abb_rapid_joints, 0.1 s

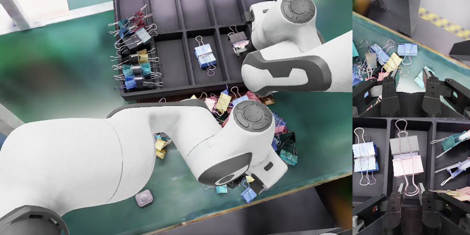R joints 13 17 -9 -130 -2 164 -35, 603 -271 128, 29 -3 -96, -6 -100 1, 23. L joints -164 -34 111 -134 33 140 33, 269 -126 110, -16 -9 -98, -43 90 -2, 40. Camera 158 89 936, 36 -10 -93, -27 -96 0
T_ROB_R: MoveAbsJ [12.7,17.0,-8.8,-130.5,-1.6,164.0,-35.4], vmax, fine, tool0;
T_ROB_R: g_MoveTo 23.4;
T_ROB_L: MoveAbsJ [-163.9,-33.8,111.4,-133.6,33.3,140.2,33.1], vmax, fine, tool0;
T_ROB_L: g_MoveTo 40.2;

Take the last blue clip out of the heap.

T_ROB_R: MoveAbsJ [13.0,18.0,-9.4,-129.9,-2.4,164.1,-34.9], vmax, fine, tool0;
T_ROB_R: g_MoveTo 0.2;
T_ROB_L: MoveAbsJ [-165.4,-42.7,111.8,-130.4,40.8,137.5,27.3], vmax, fine, tool0;
T_ROB_L: g_MoveTo 40.1;
